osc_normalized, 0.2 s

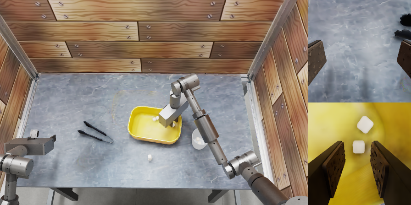R 498 -116 46, -1 -1 -100, 71 -70 0, 27. L 373 437 146, 59 -1 -81, 0 -100 1, 78. Camera -34 -44 1188, 49 1 -87, 1 -100 -1

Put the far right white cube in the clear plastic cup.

[0.003, -0.001, -0.083, -0.003, -0.001, 0.003, 0.33, 0.000, 0.000, 0.000, 0.000, 0.000, 0.000, -1.00]
